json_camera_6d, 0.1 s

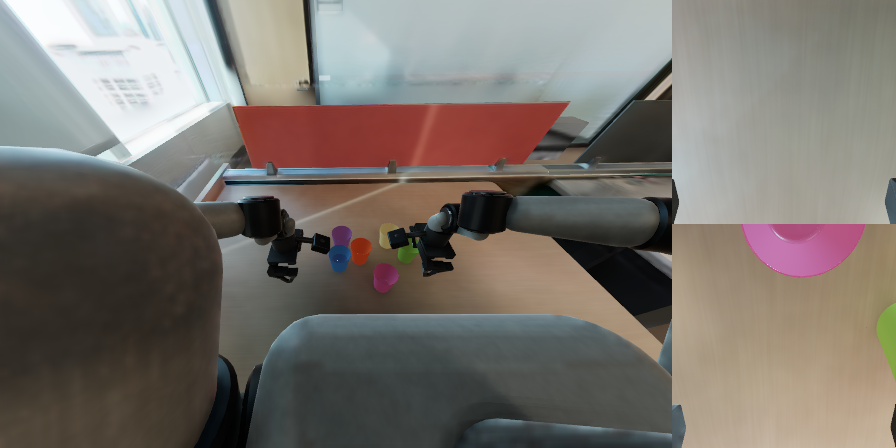R 236 96 519, 0 68 73, -1 -73 68, 89. L -123 113 519, 0 71 70, 1 70 -71, 89. Base. Camera 628, 0 -69 -72
{"right": {"position": [0.236, 0.096, 0.519], "rotation": [-1.000, 0.002, -0.005, -0.005, -0.729, 0.684], "gripper": 0.089}, "left": {"position": [-0.123, 0.113, 0.519], "rotation": [1.000, -0.010, 0.006, 0.011, 0.700, -0.714], "gripper": 0.089}, "base": [0.000, 0.000, 0.000]}

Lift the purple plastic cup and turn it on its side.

{"right": {"position": [0.236, 0.096, 0.519], "rotation": [-1.000, 0.002, -0.005, -0.005, -0.729, 0.684], "gripper": 0.089}, "left": {"position": [-0.123, 0.113, 0.519], "rotation": [1.000, -0.010, 0.006, 0.011, 0.700, -0.714], "gripper": 0.089}, "base": [0.010, 0.001, 0.000]}
